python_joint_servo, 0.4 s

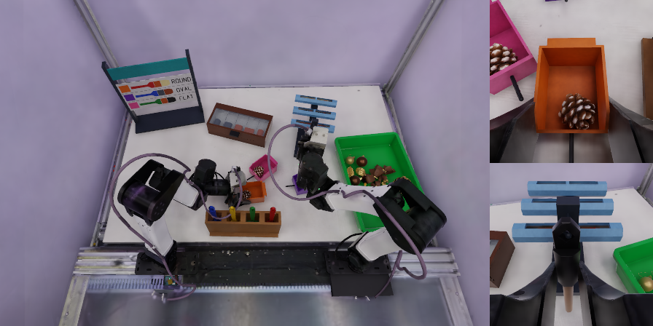R joints 41 85 30 53 54 0, 365 -171 187, 97 -22 -4, -22 -98 2, 22. L joints -28 103 25 45 51 28, 241 43 30, 11 -93 -35, -99 -11 0, 66. Camera -157 29 973, 48 2 -88, 0 -100 -3
right.servo_j([0.709, 1.478, 0.530, 0.917, 0.935, 0.004])
right.gripper.move(0.022)
left.servo_j([-0.484, 1.801, 0.436, 0.784, 0.889, 0.482])
left.gripper.move(0.066)

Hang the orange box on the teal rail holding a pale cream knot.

right.servo_j([0.806, 1.327, 0.468, 0.862, 1.027, 0.114])
right.gripper.move(0.000)
left.servo_j([-0.483, 1.690, 0.460, 0.643, 0.897, 0.487])
left.gripper.move(0.025)
